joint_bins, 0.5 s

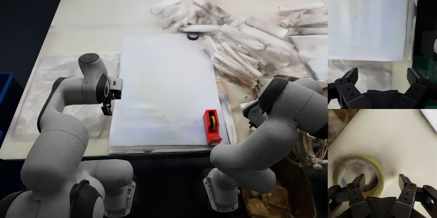R joints -35 9 -8 -157 6 167 131, 279 -558 28, 0 -1 -100, 71 70 0, 60. L joints 0 -40 -1 -153 0 113 45, 334 278 301, 0 2 -100, -100 2 0, 85. Camera -148 31 1096, 49 -2 -87, -5 -100 -1

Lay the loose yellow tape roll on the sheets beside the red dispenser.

128 128 128 129 128 126 128 1 128 128 128 128 128 128 128 255
